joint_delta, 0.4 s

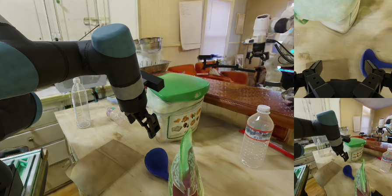R joints -226 -93 133 -133 -66 -58, 441 -117 125, 32 25 -91, 25 -95 -17, 85. Camera 244 -499 378, 47 82 -34, 86 -50 -2

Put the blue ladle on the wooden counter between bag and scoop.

R495504503491501498460
